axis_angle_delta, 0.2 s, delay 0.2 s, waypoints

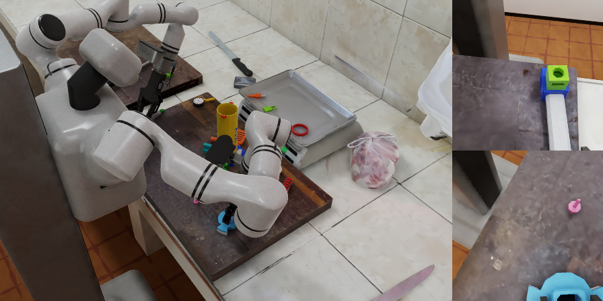R 233 -212 75, -13 23 -97, 88 48 0, 46. L 248 282 78, -55 -10 -83, -17 99 -1, 38. Camera -221 -833 1010, 42 60 -68, 82 -58 0

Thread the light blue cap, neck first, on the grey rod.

right position: -0.1 0.2 -0.7; rotation: 0.80 -0.16 0.58 0.2; gripper: 1.8
left position: 0.0 0.0 0.0; gripper: 3.8
